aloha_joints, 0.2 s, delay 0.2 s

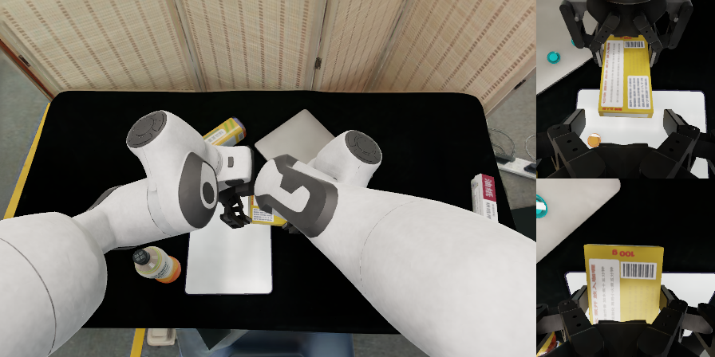R joints 43 8 -21 -142 45 148 24, 439 -42 100, -2 35 -94, -100 -6 0, 72. L joints -17 -4 -3 -145 -35 145 50, 435 50 170, 2 -36 -93, -100 -6 0, 85. Camera 183 -19 852, 41 3 -91, 3 -100 -2
[-0.291, -0.074, -0.055, -2.539, -0.614, 2.522, 0.877, 1.00, 0.747, 0.133, -0.371, -2.483, 0.791, 2.586, 0.417, 0.85]

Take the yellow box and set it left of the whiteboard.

[-0.291, -0.074, -0.055, -2.539, -0.614, 2.522, 0.877, 1.00, 0.754, 0.132, -0.377, -2.472, 0.793, 2.566, 0.434, 0.38]
